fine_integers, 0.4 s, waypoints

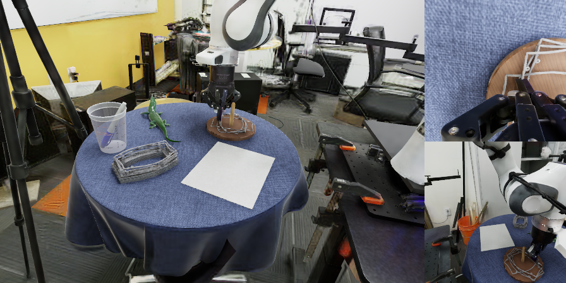R 523 -176 30, -2 9 -100, -97 -24 0, 3. Camera 413 556 378, 15 -84 -52, -98 -21 6
52292,-17574,3030,-24240,19065,1036,257

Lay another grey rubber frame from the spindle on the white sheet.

51993,-17460,6119,-24250,19045,1079,0
